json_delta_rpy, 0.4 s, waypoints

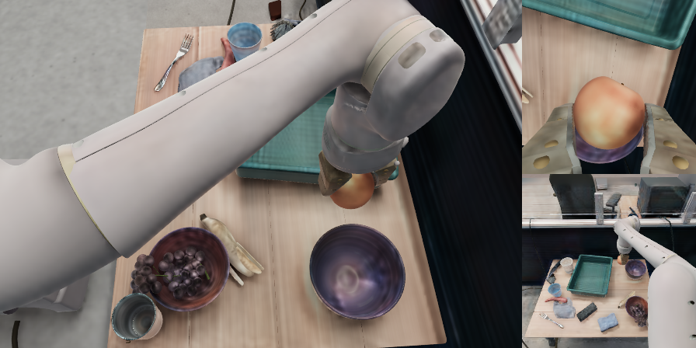R 742 -108 202, 11 -1 -99, 99 12 11, 64. Camera 591 -356 724, 3 45 -89, 100 -6 0

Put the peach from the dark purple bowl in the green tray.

{"arm": {"position": {"x": -1.6, "y": 12.3, "z": 9.4}, "rotation": {"roll": 0.1, "pitch": -0.2, "yaw": 0.5}, "grip": 0.16}}
